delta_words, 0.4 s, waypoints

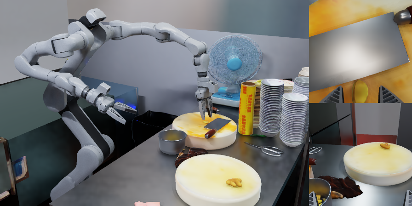R -125 637 1544, 87 38 -32, -35 3 -94, 119. L 310 752 1832, 12 98 -15, -76 0 -65, 48. Camera 875, 0 34 94, 100 0 0

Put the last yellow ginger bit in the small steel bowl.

L left 1 down 27 away 4 tipright 1 close 5
